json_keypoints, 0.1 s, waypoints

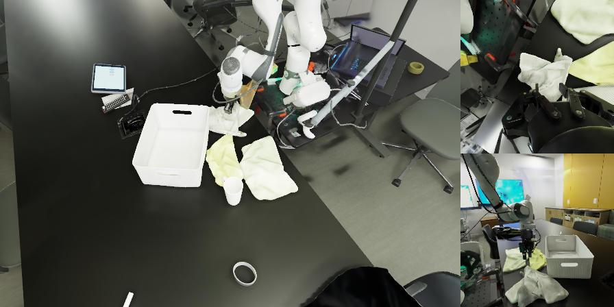R 400 66 173, -16 -30 -94, 71 62 -32, 57. Camera 837 979 1139, -25 -54 -80, -90 43 -1
{"arm": {"points": [419.8, 102.1, 285.5, 372.5, 42.3, 185.1, 427.8, 90.3, 160.3]}}

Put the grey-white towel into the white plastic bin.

{"arm": {"points": [454.3, 153.6, 252.6, 397.5, 83.9, 165.3, 445.5, 125.3, 130.8]}}
